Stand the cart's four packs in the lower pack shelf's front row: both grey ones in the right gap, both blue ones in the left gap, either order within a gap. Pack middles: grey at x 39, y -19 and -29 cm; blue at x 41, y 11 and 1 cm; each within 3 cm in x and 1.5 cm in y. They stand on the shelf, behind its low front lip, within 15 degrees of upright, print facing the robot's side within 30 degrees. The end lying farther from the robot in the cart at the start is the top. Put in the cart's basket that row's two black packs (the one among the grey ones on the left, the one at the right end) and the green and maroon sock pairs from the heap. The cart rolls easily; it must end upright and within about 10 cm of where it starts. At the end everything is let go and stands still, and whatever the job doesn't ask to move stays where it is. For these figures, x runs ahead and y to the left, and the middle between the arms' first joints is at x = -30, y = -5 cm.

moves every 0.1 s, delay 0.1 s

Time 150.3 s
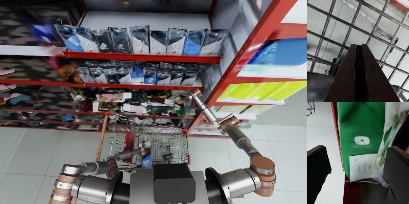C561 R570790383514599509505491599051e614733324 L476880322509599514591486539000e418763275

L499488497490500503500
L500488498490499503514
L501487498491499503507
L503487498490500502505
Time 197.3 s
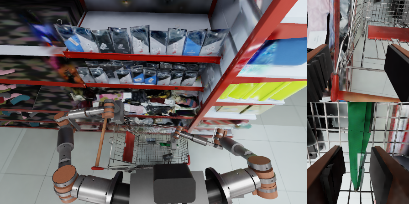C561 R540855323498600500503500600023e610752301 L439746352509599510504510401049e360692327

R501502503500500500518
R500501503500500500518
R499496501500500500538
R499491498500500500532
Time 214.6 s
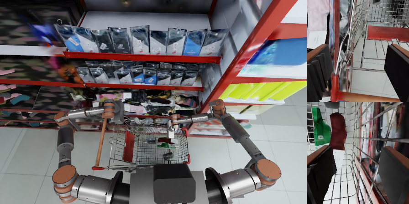C561 R528814345490598520503480598041e600702338 L439746352509599510504510401049e360692327

R500500514
R500500514
R500499514
R501500514
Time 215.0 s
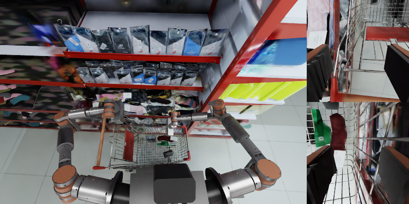C561 R526814351489598519502481598040e600702338 L439746352509599510504510401049e360692327

R501500514
R501500510
R502500509
R502500510
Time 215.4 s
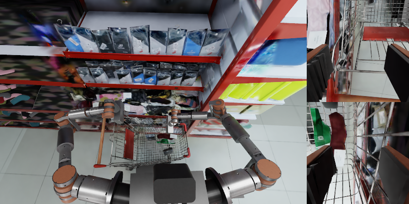C561 R528814356491597521503480598041e600702338 L439746352509599510504510401049e360692327

R500500509
R500500508
R500500507
R500500507
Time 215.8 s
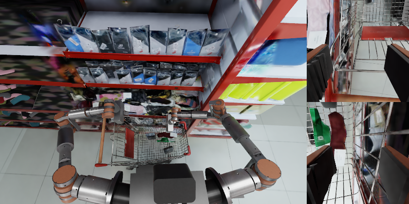C561 R527814359490597520503480598041e600702337 L439746352509599510504510401049e360692327

R500500506
R500500503
R500500504
R500500505
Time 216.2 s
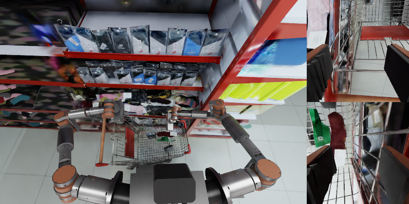C561 R527814361490598520503480598041e600703337 L439746352509599510504510401049e360692327

R501500505
R500500504
R500500503
R500500503
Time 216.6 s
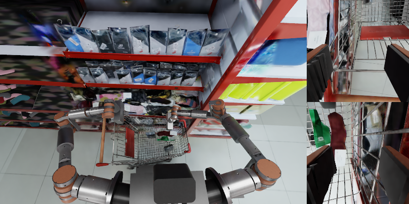C561 R527814363490597520503480598041e600703337 L439746352509599510504510401049e360692327

R500500501
R500500499
R501500498
R500500498
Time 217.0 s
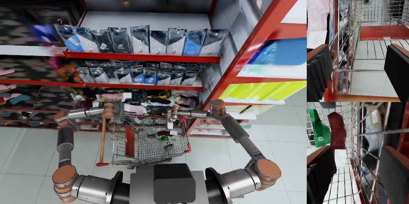C561 R527814363491597520503480598041e599703337 L439746352509599510504510401049e360692327

R500499498
R500499498
R501500498
R501500498
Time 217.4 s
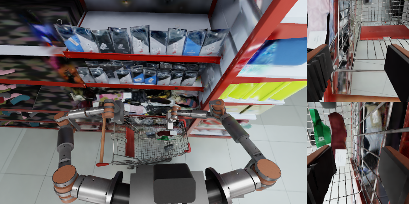C561 R527814362490597521503480598041e600703337 L439746352509599510504510401049e360692327

R500499498
R500499498
R500500498
hold
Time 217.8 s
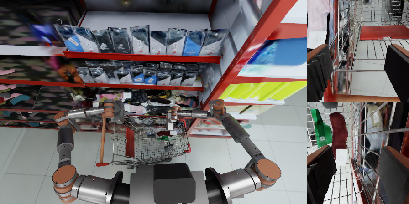C561 R527814362490597521503480598041e600702337 L439746352509599510504510401049e360692327

hold
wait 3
R502497497e504499501
R508489490499500500500e513495503
R514478483497501500500e523490505
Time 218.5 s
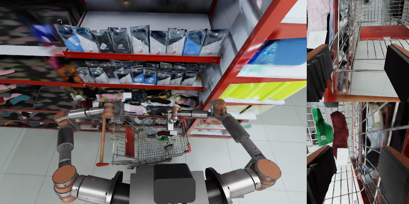C561 R528813360491598520503480598041e602702338 L439746352509599510504510401049e360692327

R520468480e532486506
R524459477499500500500e538483505
R527454478e541482504
R528453481501500501500e540482501
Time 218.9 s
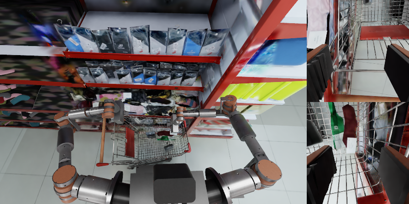C561 R538798350492598517504483599041e614696340 L439746352509599510504510401049e360692327

R526457485503500501500e536483500
R521465489503500501500e527487499
R513478494e517492499
R505492499e506497499
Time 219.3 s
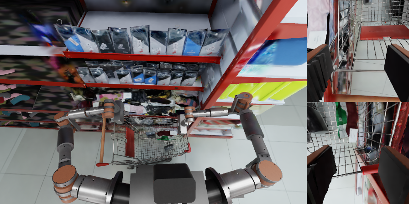C561 R548782344490598520504480598041e628690341 L439746352509599510504510401049e360692327

hold
hold
hold
hold
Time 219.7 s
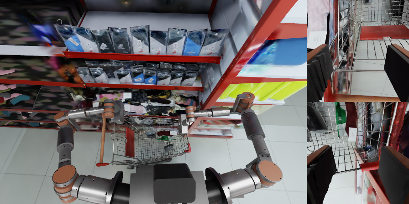C561 R548781345490597520504480598041e629689341 L439746352509599510504510401049e360692327

hold
hold
hold
hold
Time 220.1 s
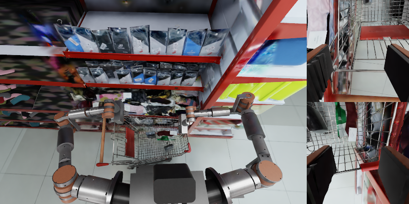C561 R548781345490597520504480598041e629689341 L439746352509599510504510401049e360692327

hold
hold
hold
hold
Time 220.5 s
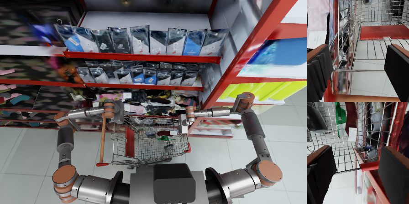C561 R548781345490597520504480598041e629689341 L439746352509599510504510401049e360692327

hold
hold
hold
hold
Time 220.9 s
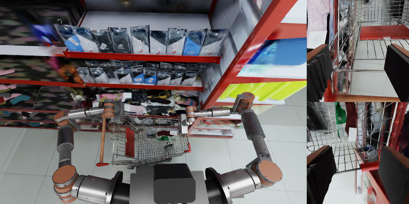C561 R548781345490597520504480598041e629689341 L439746352509599510504510401049e360692327

done
